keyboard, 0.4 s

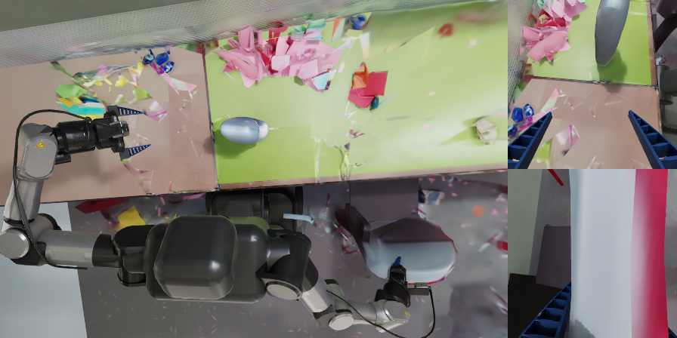R 468 1213 -508, 41 85 33, 18 28 -94, 49. L -463 876 39, 62 77 16, 21 3 -98, 100. Camera 1168, -12 99 -9, 99 12 0

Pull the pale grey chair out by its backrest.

R> d1 r1 w1 l1 z40
